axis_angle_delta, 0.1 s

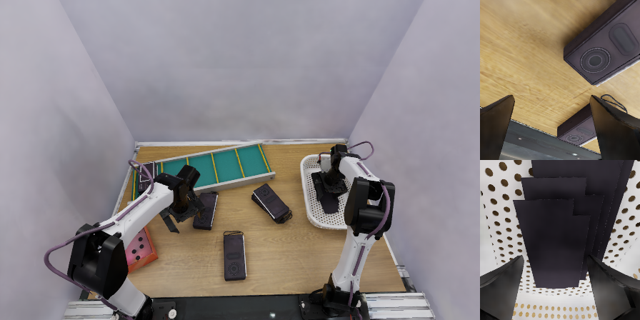R 394 -404 27, 14 2 -99, 8 -100 0, 72. L 277 173 104, 13 12 -98, 58 -81 -3, 86. Camera -66 -8 887, 62 -3 -78, -5 -100 -1

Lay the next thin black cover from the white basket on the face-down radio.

right position: 0.0 0.0 0.0; rotation: -0.74 -0.66 -0.09 0.1; gripper: 7.2
left position: -0.4 -0.1 1.2; rotation: -0.94 0.27 -0.23 1.3; gripper: 8.6
